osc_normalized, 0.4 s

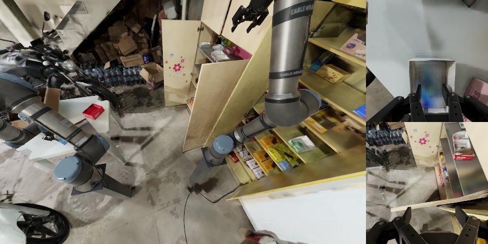R 379 -483 907, 45 0 -89, 1 -100 0, 88. L 442 823 61, 1 1 -100, 87 -49 0, 45. Camera -274 -24 1078, 57 -21 -79, -21 -97 11

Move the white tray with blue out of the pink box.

[0.000, 0.000, 0.000, 0.000, 0.000, 0.000, -1.00, -0.001, -0.001, -0.073, 0.000, 0.000, 0.000, 0.45]
